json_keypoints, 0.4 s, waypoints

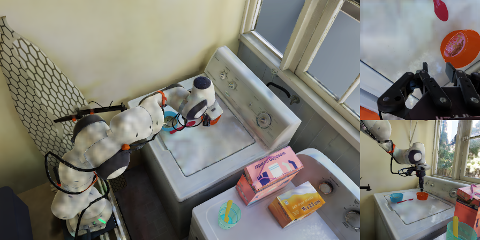R 669 77 139, 23 8 -97, 60 78 21, 40. Camera 187 -542 1178, 27 53 -80, 89 -46 0
{"arm": {"points": [641.1, 66.7, 255.1, 651.2, 53.4, 132.5, 686.9, 99.8, 145.1]}}

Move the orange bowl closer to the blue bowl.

{"arm": {"points": [666.5, 110.3, 226.2, 682.0, 86.8, 105.8, 712.2, 137.4, 114.5]}}
